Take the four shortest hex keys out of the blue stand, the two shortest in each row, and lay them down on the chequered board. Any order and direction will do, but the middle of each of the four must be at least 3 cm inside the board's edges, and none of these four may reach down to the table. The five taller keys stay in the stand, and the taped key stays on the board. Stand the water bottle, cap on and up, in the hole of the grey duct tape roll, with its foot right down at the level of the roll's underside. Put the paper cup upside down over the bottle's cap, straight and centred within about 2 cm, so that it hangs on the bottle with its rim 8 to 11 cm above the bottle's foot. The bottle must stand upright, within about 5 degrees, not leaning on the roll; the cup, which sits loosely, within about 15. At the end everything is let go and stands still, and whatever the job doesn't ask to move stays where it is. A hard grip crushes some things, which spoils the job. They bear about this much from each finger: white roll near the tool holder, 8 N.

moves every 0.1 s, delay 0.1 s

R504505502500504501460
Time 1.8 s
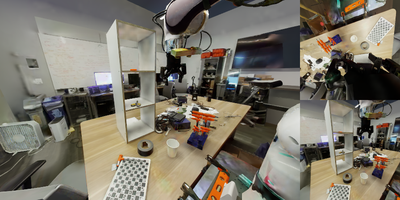C517 R535520388510599514407515465081e604451285

R509509504501508502460
R520520509502519504460
R528529513503528506469
R536537515503535507482
R541540514504538508495
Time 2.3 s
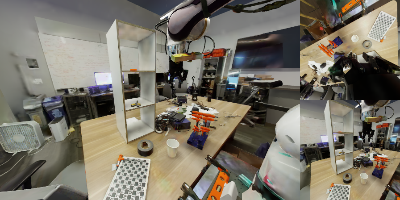C517 R541526392510599513402512483040e604451285

R542541513504540509500
R542540511505540509500
R542539510505541509500
R542539509505541509500
R542539509506541510500
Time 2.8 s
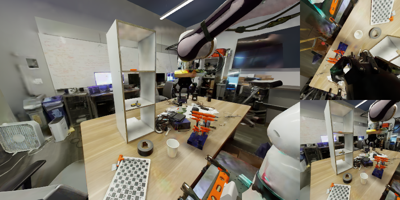C517 R558543399509599512406505533037e602451285

R541539510506541510500
R541540510505541510500
R540540511505541510500
R540542513504541510500
R540543514504541510500
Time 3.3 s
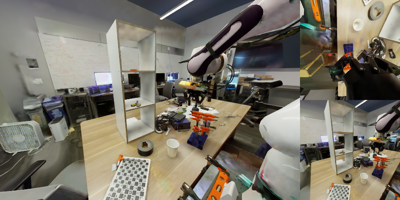C517 R573557403506599515431494572037e600451285

R540544515504541510500
R540544515504541510500
R540544515504541510500
R540544515504541510500
R540544515504541510500
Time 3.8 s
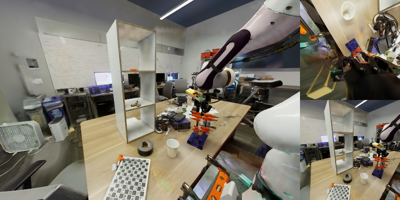C517 R592575409504598518481483597037e598450297

R541544515504541510500
R541544515504541510500
R541544515504541510500
R540543514504540510500
R539541515504539510500
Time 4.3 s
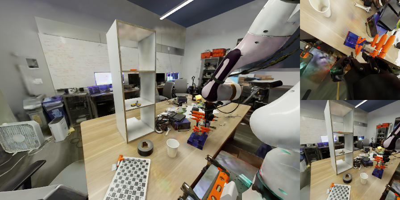C517 R609591413503598521533479592037e600451314

R531532515504531508500
R523524515503524506500
R512513513502515503500
R505505511502509502500
R500499509502506501500
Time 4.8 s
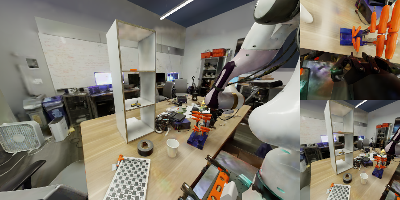C517 R619602415503597523561480576037e604455327

R499497507502504501500
R498497506501503501500
R498497506
R498498505
R498499503
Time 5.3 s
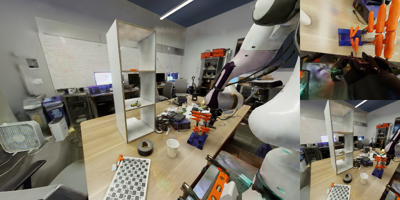C517 R620602416503597524564479574037e605455328

R498500502
hold
hold
hold
hold
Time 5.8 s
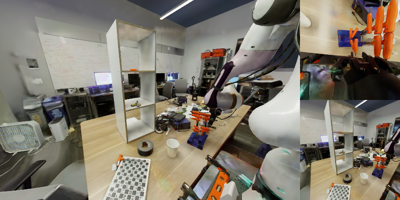C517 R619601417503597525565479573037e604455328

R502511503500499500500
R503519507501498500500
R503519508
R503522509501497499500
R502522508501497499500
R502519508501497499500
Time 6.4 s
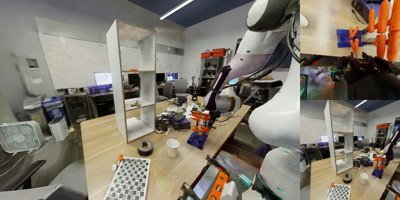C517 R620606418503597524566480572037e605457333

R502517507501497499500
R502511506501497499500
R501509505501497499500
R501507505501497499500
R501507504502497499500
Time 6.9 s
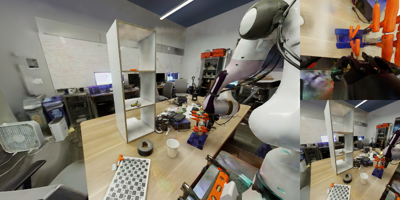C517 R620613420503597524566480572037e606461340

R502507504502498499500
R501505501501498499500
R501503499
hold
hold
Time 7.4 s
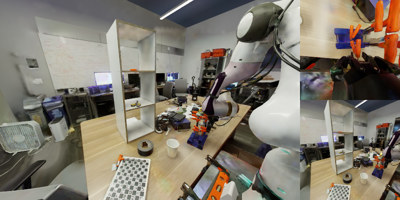C517 R620615420503597524566480573037e606462342

hold
hold
hold
hold
R500500498
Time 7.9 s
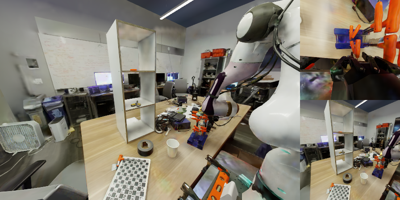C517 R620615421503597524565479573037e606462342

R500500497
R500500497
R500500497
R500500497
R500500498
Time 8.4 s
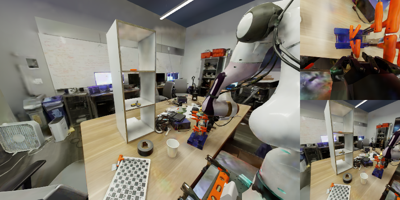C517 R620615421503597525564479574037e606462342

hold
hold
hold
hold
R500499500500500500462
R500499500500500500462
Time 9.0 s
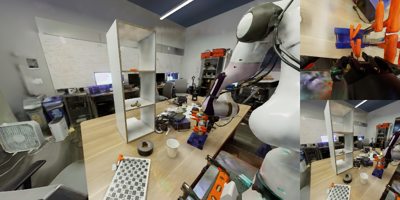C517 R620615420503597525564479574037e606462342

R500499500500500500462
R500499500500500500475
R500499500499500500483
R500499500499500500483
R500499500499500500483
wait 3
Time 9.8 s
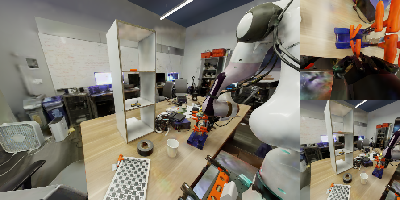C517 R620615420503597525564479574016e606462343

hold
R499494497
R499488494498500501490
R499475494
R499463495
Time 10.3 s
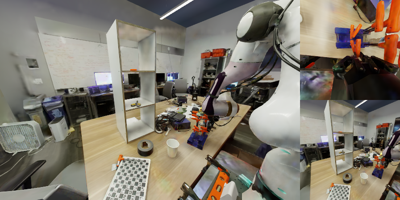C517 R620614420503597523564480574016e606462341

R500451497
R500442498
R501439499
R500439497
R500438497
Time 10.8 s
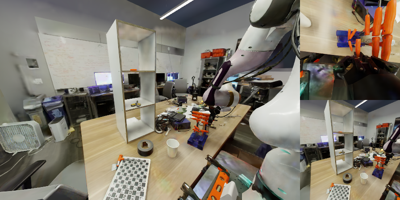C517 R620599420502598521565483574015e604455328

R499436497503499499490
R490435491501499501490
R481434486500500503490
R461447475496500507490
R445460466493501510490
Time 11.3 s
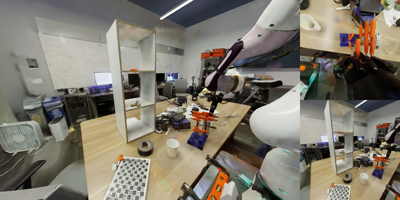C517 R616577417499598520565486575015e601450308

R432481459491500513490
R427498455489501513490
R427513452488502513490
R429521451488502513490
R430525452488503512490
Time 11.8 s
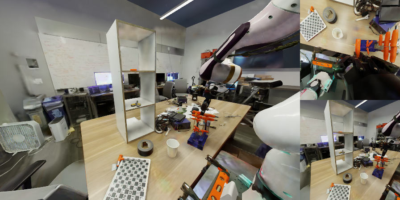C517 R588572401479598504563510577015e600450295

R432526453488503511490
R432527453488504511490
R433529454487504510490
R434532455487504509490
R435535456486503508490
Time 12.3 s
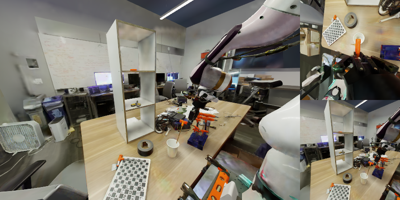C517 R559581381461591487559536572015e600450295

R435538457486503508490
R435540458486502507490
R437543459487502506490
R438545459488502505490
R437547460488502505490
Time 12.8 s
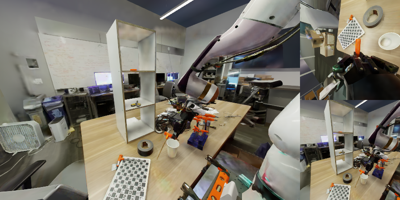C517 R531590361447580472553558562015e594450305

R436548461488502505490
R434550462489503505490
R433554463489503505490
R436560464490503504490
R439566465491503503490
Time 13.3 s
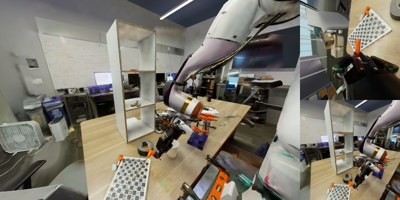C517 R505602342436567462546573550015e580456321

R453572474493503502490
R464575481494502500490
R482574493496502499490
R493570502497502498490
R502561508499501497490
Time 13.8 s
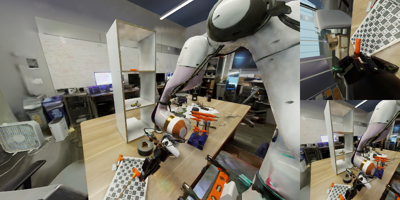C517 R490620331432560458542579543015e564469338

R507553510
R507540509
R506531507
R508525503499501496490
R509521501499501495490
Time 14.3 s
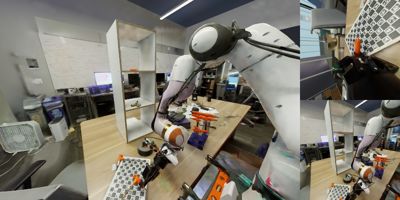C517 R490634333431558458542580543016e557481348

R509520500499501495514
R509519500499501495513
R509519500499501495513
R509519500499501495509
R507517500499501496500
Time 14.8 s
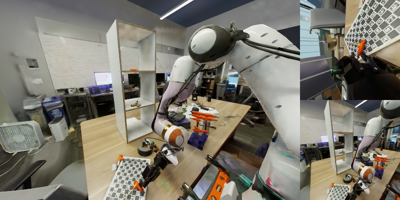C517 R490635333431559458543580542029e557483349

R504513500499501497500
R502507500
R500502500
hold
R499496500
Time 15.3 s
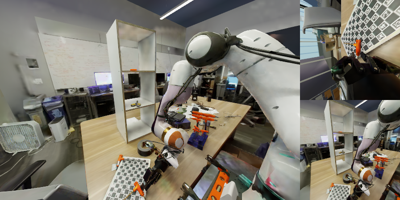C517 R492640333433561458546579541029e556486351

R500496500
R501497499
R501497499
R501497499
R501497499
R501498500
R501498500
R501498500
R501497500
R501497500
R501498500
R502498499
R502498499
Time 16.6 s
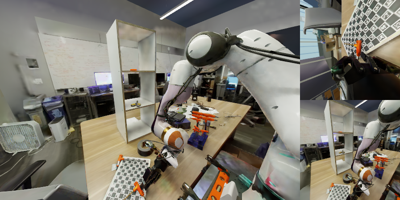C517 R491639334433561458545579541029e557486351

R502499498
R502499498
R502499498
R502499498
hold
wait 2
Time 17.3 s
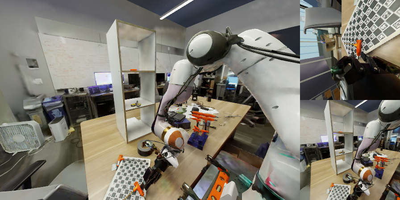C517 R492639333433561458545579541029e557485351

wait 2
R503495502
R507489505
R519474512501500498508
R531461520503500498508
R548448529507499496508
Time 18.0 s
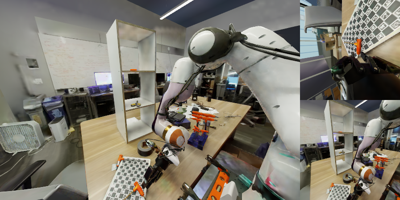C517 R494636334434562457546578543033e559481349

R560440535510499494500
R570440539513498492500
R575442539516498490500
R578448539518497489500
R578453539519496488500
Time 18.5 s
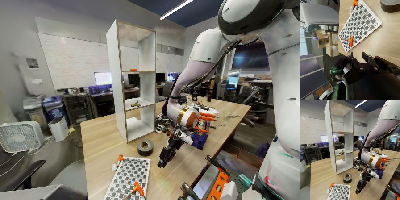C517 R515620347442572462550568553037e573464336

R578459541519495487500
R578464544519495487500
R577470548519495486500
R577475550519495486500
R575481554517494485500
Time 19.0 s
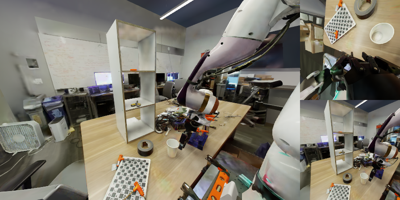C517 R549606365463591480556539573037e591452314

R574485557516494485500
R573491561514493485500
R572496564512493485500
R569501569510492485500
R567506574508492486500
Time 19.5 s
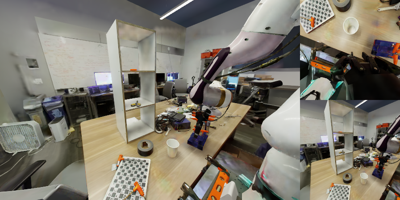C517 R578600385485599498553510584037e598451309

R565515577505492487500
R564523578504492488500
R559529574502493490500
R554531569501493491500
R542529556500494493500
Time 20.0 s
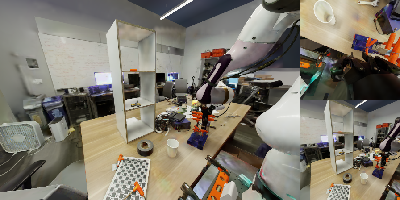C517 R601600408500600508545493589037e599453321

R533525544500494494500
R522520530499495496500
R515515520499496497500
R511512514498496498500
R510511511499497499500
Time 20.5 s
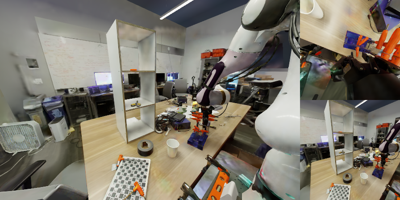C517 R608604419505599510543489590037e600457333

R510511510498497499500
R510511510498497499500
R509511509498498499500
R507510506
R503508502
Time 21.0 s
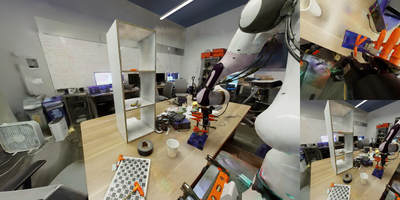C517 R610605421506599509540489591037e600458335

R500504500
hold
R498497498
R498496498
R498496497
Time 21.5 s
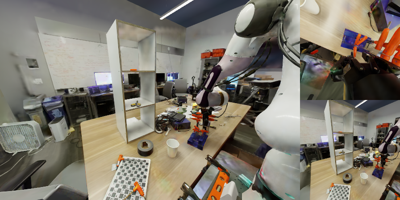C517 R611608422506599508540490591037e600460338

R498496497
R498496497
R498496498
R498496498
R498496498
R498497498
R498498497
R498500497
R498501497
R499501497
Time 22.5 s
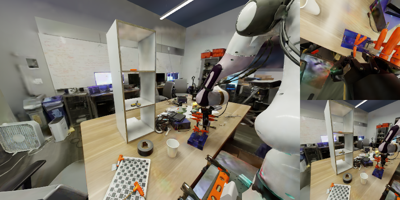C517 R611607422506599508540490591037e600459337

R499501498
hold
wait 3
R500509501
R500519501502501500500
R500519501
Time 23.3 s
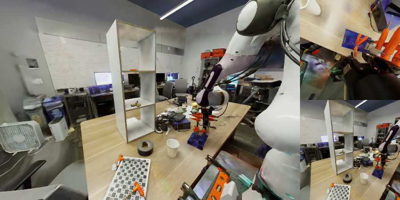C517 R611607421506600508540490591037e600459337

R501525502
R502527505
R503529507
R503528508
R503524509
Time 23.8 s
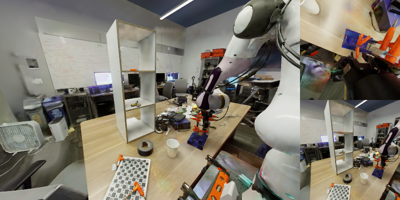C517 R611612420505599510541489591037e600460340

R503521510
R503520511
R503520512
R503519512
R503518510
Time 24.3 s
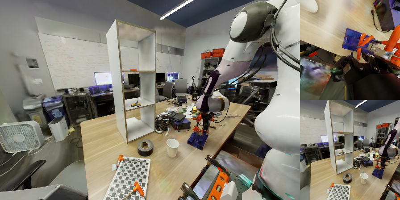C517 R611615419505599510541489590037e599462342

R503515508499499499500
R503514508
R503512509
R503512509
R503512509
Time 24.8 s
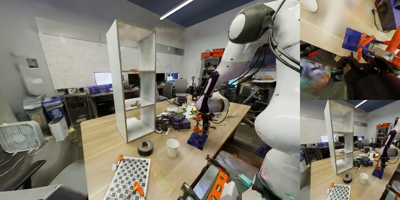C517 R611617419505599509541489591037e599463344

R503512509
R503512509
R502511509
R502510507
R501506505
R501502502
hold
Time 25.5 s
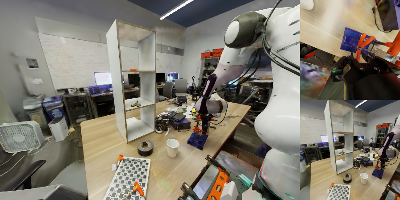C517 R611620421506599509540490591037e599465347

R500496499
R499496498
R499496498
R500496498
R500496498
R500496498
R500496497
R500496497
R500497497
R500498496
R500499495
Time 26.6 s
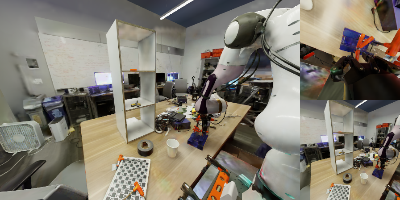C517 R611620422506599509540489591037e599466348

R500500495
R500500497
hold
hold
hold
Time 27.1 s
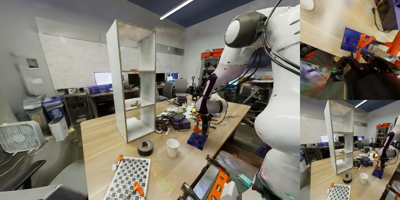C517 R611620421506599509540489591037e599465347

R500500500500500500462
R500500500500500500462
R500500500500500500462
R500500500500500500475
R500500500500500500486
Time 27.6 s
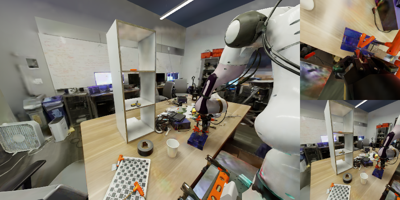C517 R611620421506599509540489591013e599465347

R500500500500500500486
R500500500500500500486
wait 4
R500495497499500500490
R501489494498500500490
R501476494
R501465495
R501453498
